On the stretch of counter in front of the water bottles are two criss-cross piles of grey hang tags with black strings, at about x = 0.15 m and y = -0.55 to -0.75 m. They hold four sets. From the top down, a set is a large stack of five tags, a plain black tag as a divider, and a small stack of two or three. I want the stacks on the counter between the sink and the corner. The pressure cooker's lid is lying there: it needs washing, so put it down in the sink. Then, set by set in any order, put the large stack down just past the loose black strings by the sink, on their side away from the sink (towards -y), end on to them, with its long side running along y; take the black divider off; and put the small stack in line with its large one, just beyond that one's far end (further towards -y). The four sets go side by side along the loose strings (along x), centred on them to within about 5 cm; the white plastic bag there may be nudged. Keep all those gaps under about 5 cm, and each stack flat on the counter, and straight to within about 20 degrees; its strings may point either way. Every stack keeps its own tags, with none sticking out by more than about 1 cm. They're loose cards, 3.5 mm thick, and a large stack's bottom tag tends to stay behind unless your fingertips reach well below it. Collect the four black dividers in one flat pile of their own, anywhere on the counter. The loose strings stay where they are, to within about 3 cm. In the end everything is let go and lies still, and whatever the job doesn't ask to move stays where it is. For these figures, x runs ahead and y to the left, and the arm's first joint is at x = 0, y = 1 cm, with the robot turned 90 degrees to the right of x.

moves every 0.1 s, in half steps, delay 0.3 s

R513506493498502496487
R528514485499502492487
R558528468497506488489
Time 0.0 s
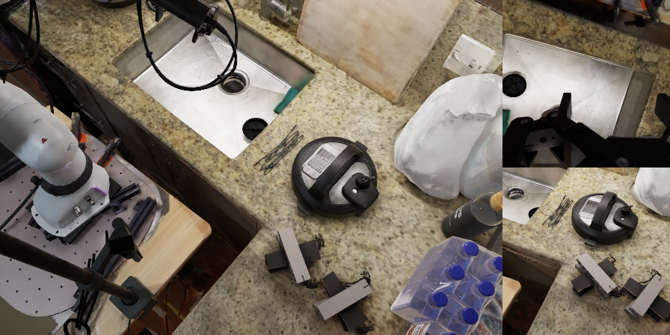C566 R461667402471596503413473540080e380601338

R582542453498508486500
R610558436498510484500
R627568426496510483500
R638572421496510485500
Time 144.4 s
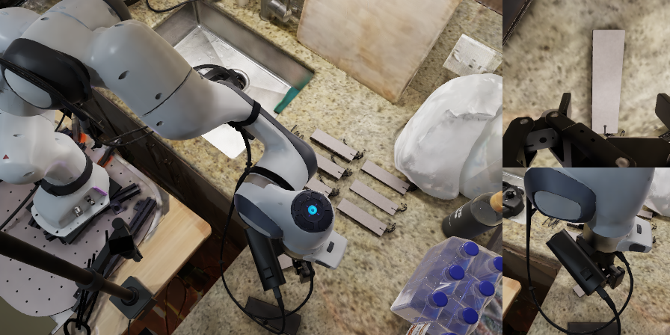C566 R526740298501600500468500595080e435618351

R500502496
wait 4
R502516498
R504528498
R504548498500498502500
R506564501
R509562505
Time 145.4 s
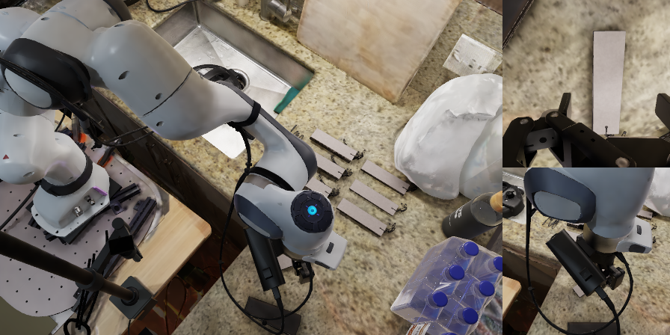C566 R526741298501600500469500595080e436618351

R511554505
R513536506506498497500
R514518504507498495500
R514506504507498495500
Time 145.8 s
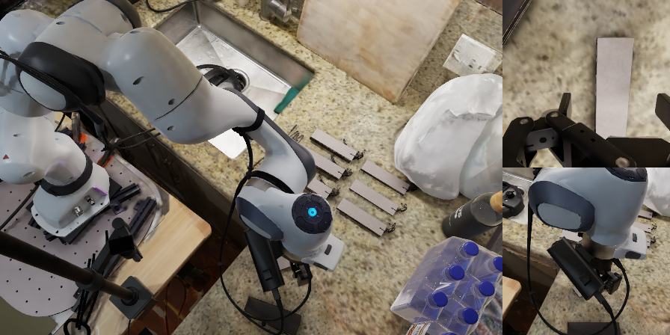C566 R525748297499600498468502595080e439621351

R514502504507498495500
R513502506509498495500
R511502505509498495500
R512502503506498497460
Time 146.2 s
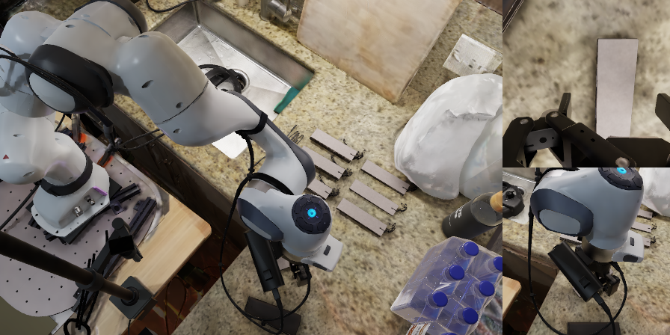C566 R525751297499600497468502595080e441622351

R510500501504498498460
R508500501502500498460
R504500502502500500460
R500502502500500502460
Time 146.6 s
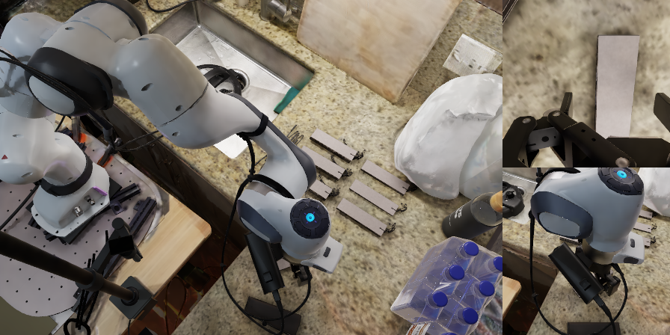C566 R526751298500600500468500595073e441622351

R498502502500500502460
R498502500500500502460
R496506500500500502465
R494488499500500502466
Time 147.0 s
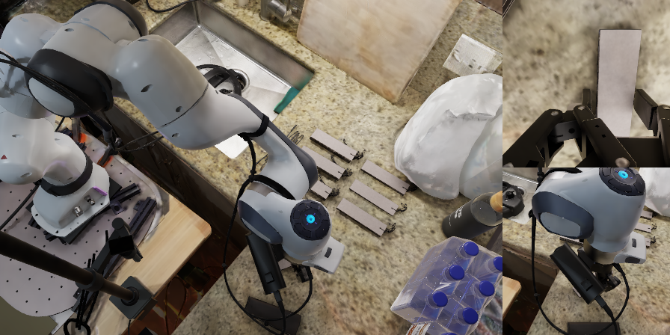C566 R527751298501600500467500595040e441622350

R494468499500500502466
R494456499500500502466
R494444499
R490450501
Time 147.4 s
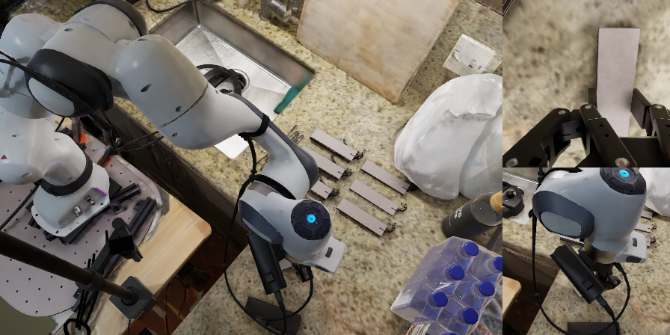C566 R527750298502600501467500594034e440622350

R488460503
R484472502
R484480502
R482482500
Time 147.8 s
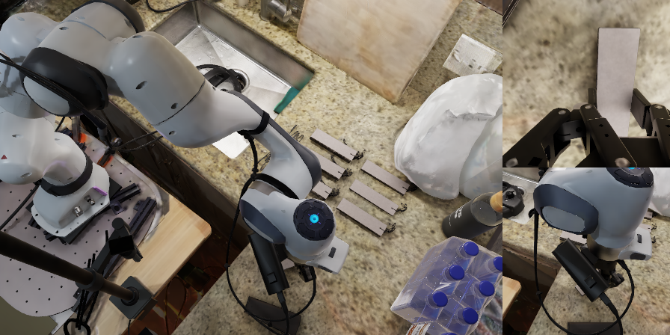C566 R529746298502600502467499595034e440621350

R484482500
R486482502
R488486503
R490494503
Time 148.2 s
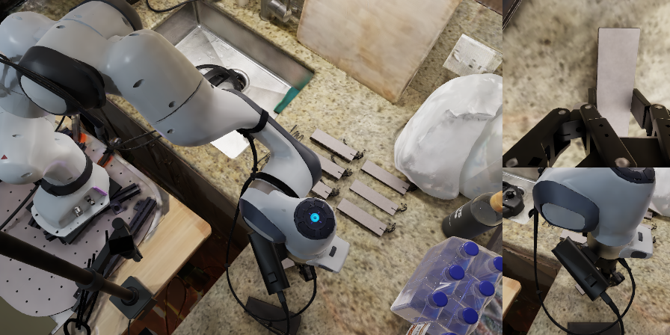C566 R528745298502600501467499594034e439621350

R492500503
R496502502
hold
hold
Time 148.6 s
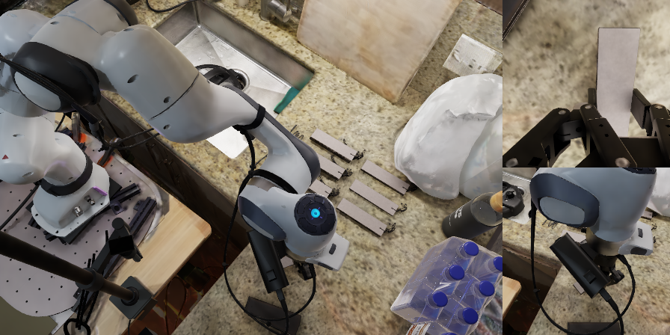C566 R527743298501600500467500594034e437619351

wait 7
R518500504500514500490
R533498510500526500490
R562496521500550500490
R585498528500568500490
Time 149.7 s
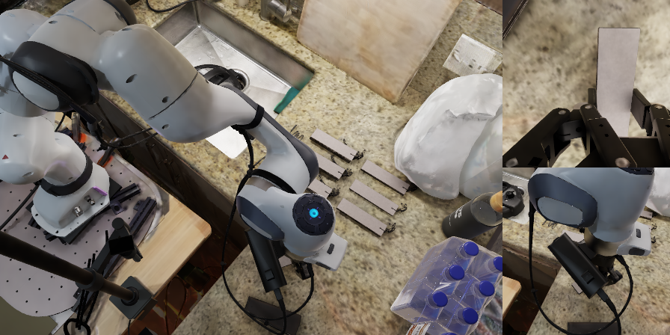C566 R526743298500600501468499595034e437619351

R605504534502582502490
R617508537502590502490
R621512538502594504490
R623514536502594504490
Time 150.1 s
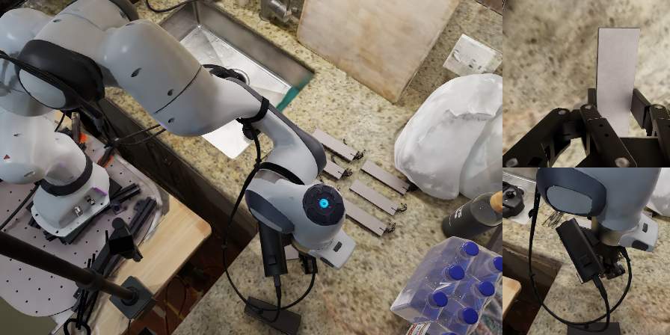C566 R533740302502600500493501600034e439621353

R619524533502578502490
R613534531502562502490
R586556522504538504490
R563574515504520504490
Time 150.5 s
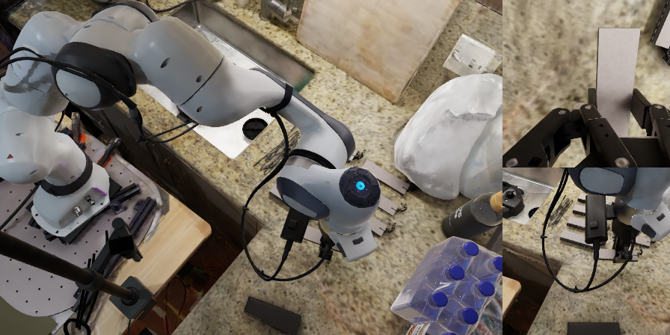C566 R549739308502600499540500592034e447629356

R540576504504508504490
R524568501506504503490
R516548500506502503490
R516530502506502501490
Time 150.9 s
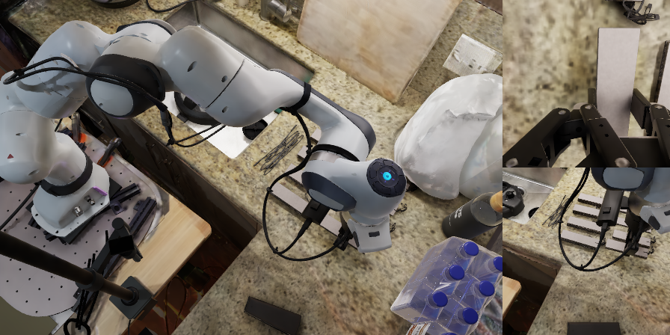C566 R560744312502600497558501582034e454639358

R515518506508500499490
R513514508508500499490
R511516507508500499490
R509518507508500501490
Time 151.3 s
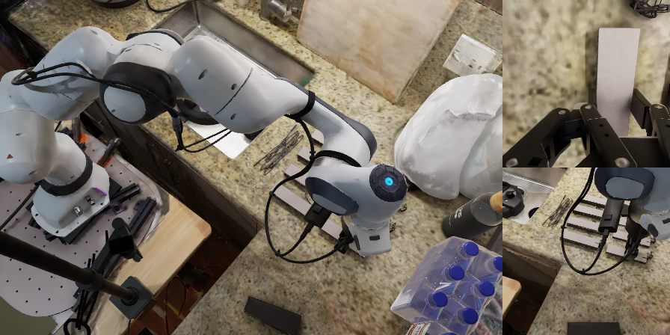C566 R561749311500600496558503581034e456644357

R507518507506500501490
R506514505
R504508504
hold
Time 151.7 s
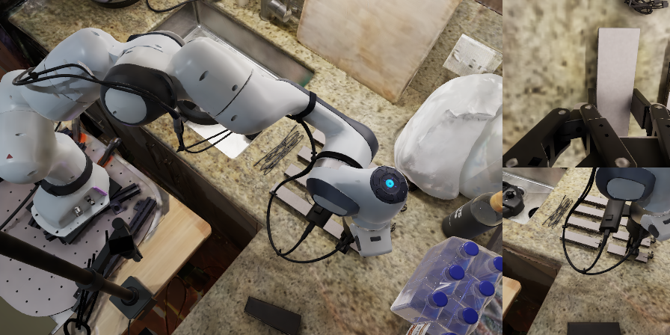C566 R562749311501600498559501581034e457645357

hold
R498502502
R498502502
R498502502
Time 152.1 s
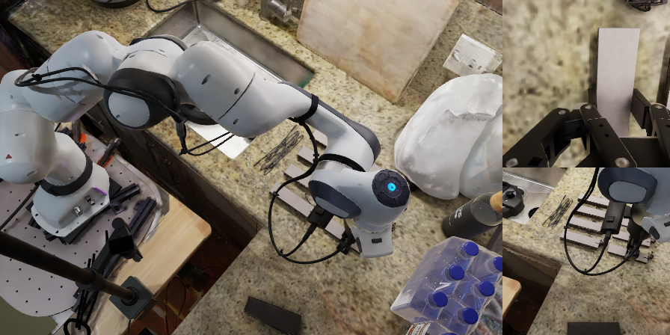C566 R562750311501600499559500581034e458646356

R498502502
R498502502
R498502502
R498502502
R498502502
R498502502502500500520
R498502502502500500520
R498502502500500500520
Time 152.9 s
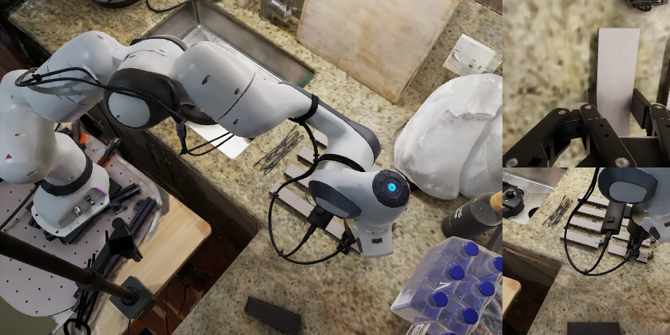C566 R562751311501600499559500581034e458646356

R498500500500500500514
R497484494498500500506
R497466492
R496436496
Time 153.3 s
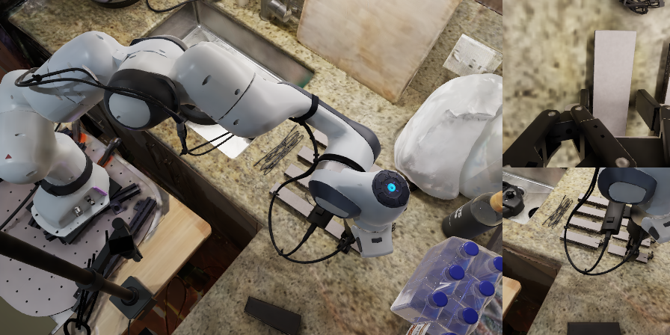C566 R563751313501600500558499581051e458646356

R494406501
R485374528
R476356554
R463352578496502504526
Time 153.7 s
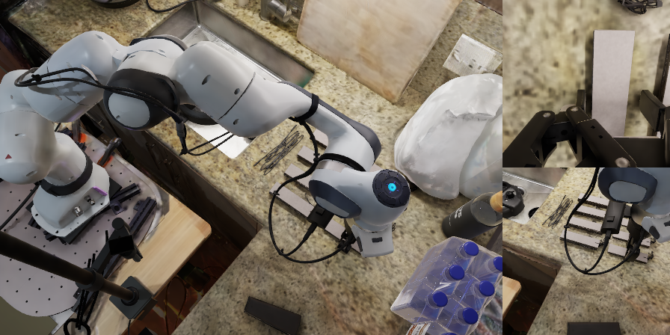C566 R563749313501600501558499581054e457645357

R451358593496504504526
R445374593496504504523
R442386584496504504515
R444404566496506504508
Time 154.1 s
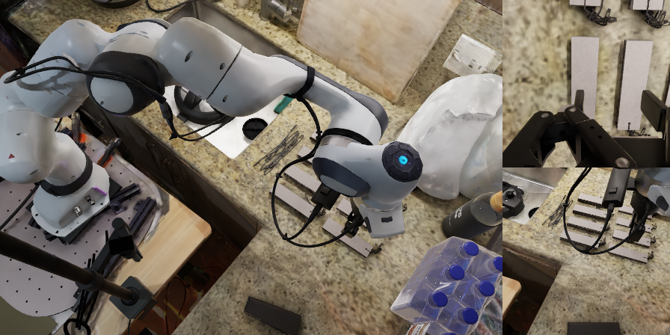C566 R563731321502600502557497582060e452637359

R450418551496506504500
R456438531496506504500
R462452518494506501500
R470470503494506501500
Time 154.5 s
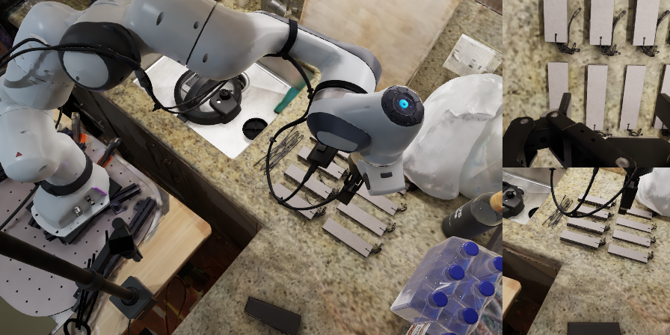C566 R559716336501600502556497583080e445628365

R472480495494506501500
R477484489494506501500
R479486488494506501500
R481484488494506501500
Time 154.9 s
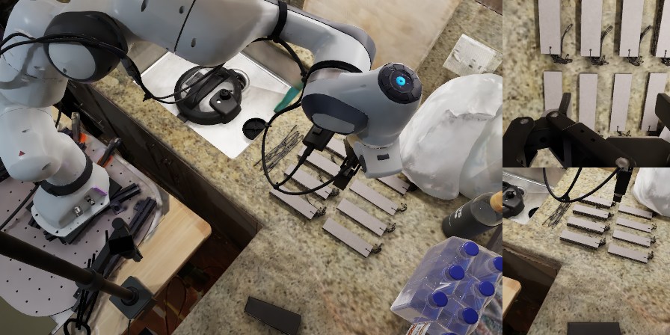C566 R557710341501600502557497582080e441624366

R483484490494506501500
R485484494494504501500
R488488497
R492494499
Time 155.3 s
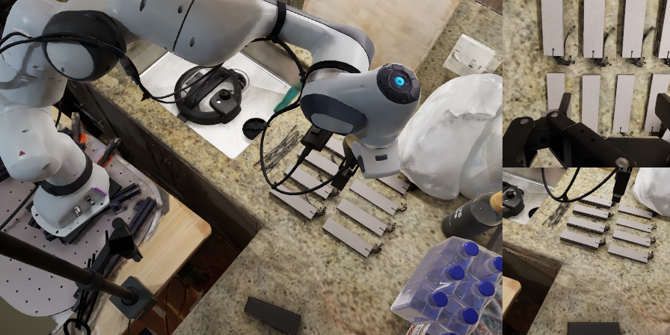C566 R556710340501600501558498582080e440623366

hold
hold
R504502498
R504502498
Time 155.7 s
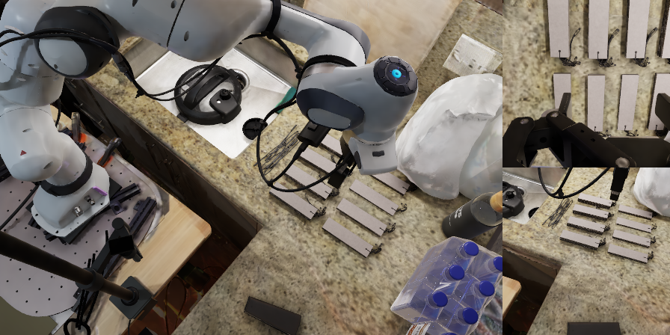C566 R554708339500600499559500581080e439622366

R506502499
R506502499
R506502499
R506502499
R506502499
R506502499
R506502499
R506502499
R506502499
R506500499
R506500499
R504500498
hold
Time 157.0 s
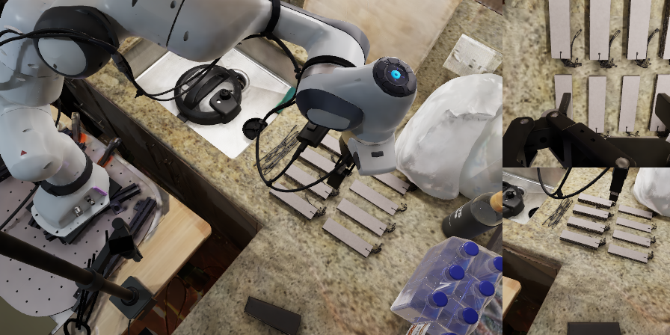C566 R554708339500600499559501581080e438622366

hold
hold
hold
hold
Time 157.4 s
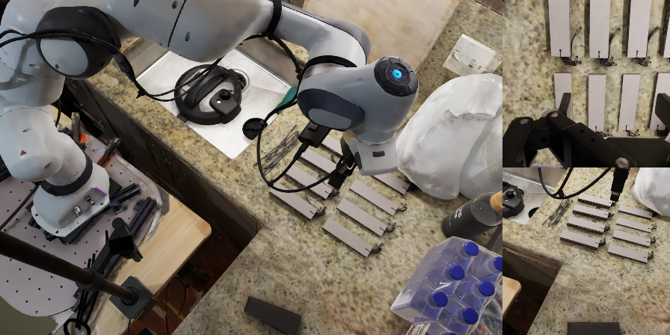C566 R554708339500600499559501581080e439622367

done
